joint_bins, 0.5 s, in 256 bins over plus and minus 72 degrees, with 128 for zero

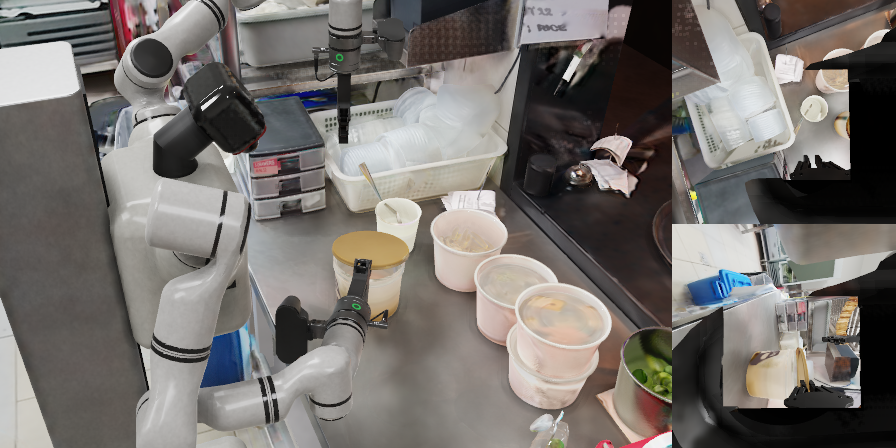R joints -24 115 -96 -109 -81 -64 4, 281 -48 132, 50 84 -19, 9 17 98, 9. L joints -78 -55 122 75 77 108 -205, 343 223 230, 0 0 -100, -34 -94 0, 15. Camera -107 -926 932, 29 75 -59, 94 -35 1

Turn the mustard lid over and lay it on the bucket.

128 124 124 137 141 130 115 0 128 128 128 128 128 128 128 66
